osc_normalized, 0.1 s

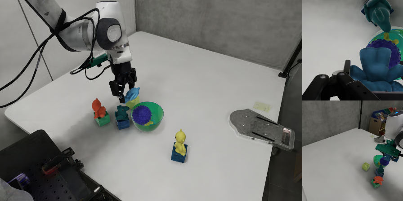R 500 91 204, -5 -23 -97, 95 29 -12, 72. Camera 146 -377 718, 53 51 -68, 69 -72 1

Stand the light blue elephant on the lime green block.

[0.059, 0.068, 0.003, -0.070, -0.028, -0.009, 0.28]
